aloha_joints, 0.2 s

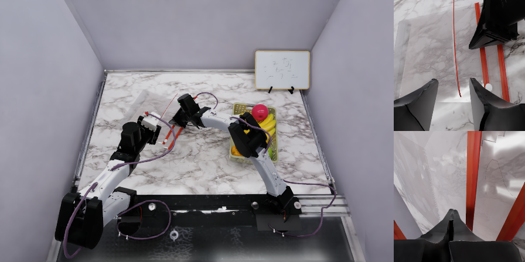R joints 43 139 102 -8 -5 75, 413 151 20, 45 55 -70, -31 -64 -70, 0. L joints -14 58 22 16 8 16, 316 221 125, 87 -34 -35, -43 -87 -22, 42. Camera -163 41 951, 49 -1 -87, -1 -100 1
[-0.240, 1.012, 0.376, 0.271, 0.137, 0.287, 0.46, 0.756, 2.417, 1.780, -0.138, -0.087, 1.302, 0.00]

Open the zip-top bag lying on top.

[-0.247, 1.096, 0.370, 0.389, 0.123, 0.279, 0.45, 0.752, 2.423, 1.820, -0.174, -0.099, 1.290, 0.00]
